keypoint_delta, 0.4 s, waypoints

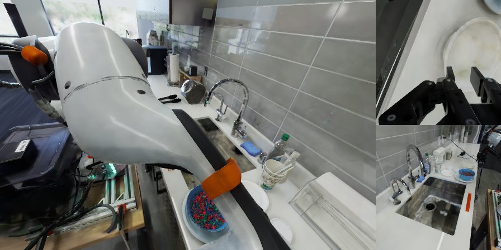R 139 515 34, 32 89 34, 59 -46 66, 28. Camera 634, 4 57 82, 100 -7 0

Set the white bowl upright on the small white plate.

R499510494499499502496504495
